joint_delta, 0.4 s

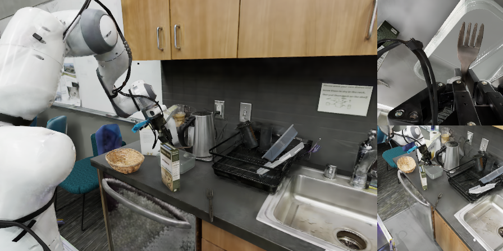R joints 22 31 -6 -104 -34 126 105, 634 96 101, 10 -46 -88, 92 39 -10, 13. Camera -126 -474 491, 81 51 -28, 52 -85 -1

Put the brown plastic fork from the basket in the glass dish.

R495514505519483496503488
